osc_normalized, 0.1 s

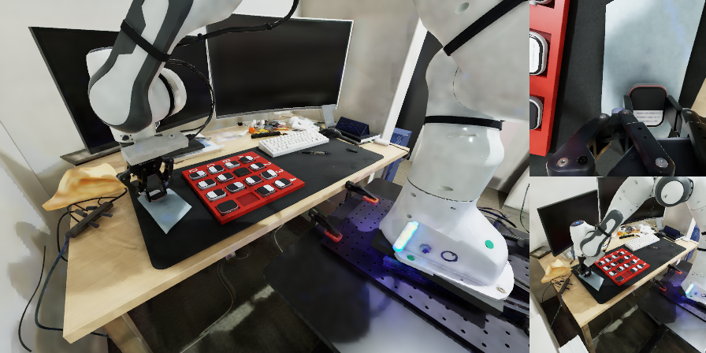R 546 365 25, -1 0 -100, -12 99 0, 41. Camera -3 475 368, 61 -60 -52, -70 -72 1

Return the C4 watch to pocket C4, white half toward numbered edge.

[-0.050, -0.053, 0.026, 0.003, 0.000, -0.111, 0.38]
